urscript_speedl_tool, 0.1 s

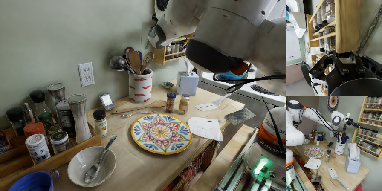R 131 31 1024, 15 24 96, -98 -6 17, 51. Camera 467, 2 46 89, 100 -3 0

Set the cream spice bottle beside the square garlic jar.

speedl(in_tool([-0.003, -0.020, -0.019, -0.07, -0.18, 0.23]), a=5)
rq_move(222)
